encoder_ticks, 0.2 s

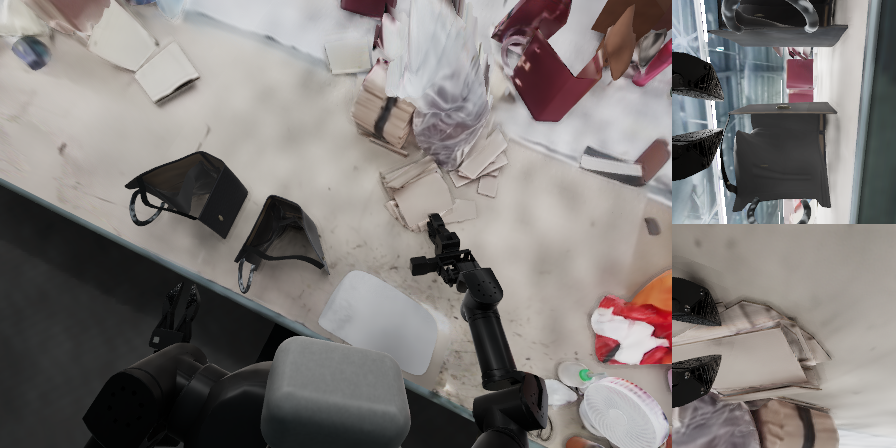R joints -41 -28 57 -60 44 -9 13, 632 -97 25, 67 48 -56, 46 32 83, 29. L joints -115 169 -170 -90 -145 67 10, 119 439 152, 97 25 0, -25 97 0, 27. Camera 159 17 1117, 29 13 -95, 43 -91 0
1583,1734,2700,1369,2554,1940,2200,29,745,3971,109,1020,400,2812,2159,27

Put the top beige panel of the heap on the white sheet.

1575,1743,2701,1384,2555,1935,2196,28,745,3971,109,1020,400,2812,2159,28
